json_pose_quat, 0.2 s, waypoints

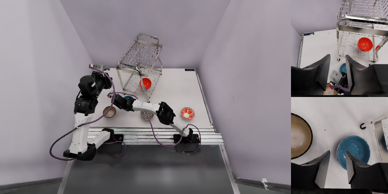R 281 242 117, 60 51 -61, 77 -59 25, 35. L 285 255 431, 97 -17 -18, -17 -99 0, 35. Camera -191 9 982, 52 1 -86, 0 -100 -2
{"right": {"position": [0.281, 0.242, 0.117], "rotation": [0.083, -0.780, -0.445, -0.432], "gripper": 0.035}, "left": {"position": [0.285, 0.255, 0.431], "rotation": [0.054, 0.765, -0.067, 0.638], "gripper": 0.035}}

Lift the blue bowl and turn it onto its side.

{"right": {"position": [0.280, 0.243, 0.112], "rotation": [0.081, -0.781, -0.448, -0.428]}, "left": {"gripper": 0.036}}
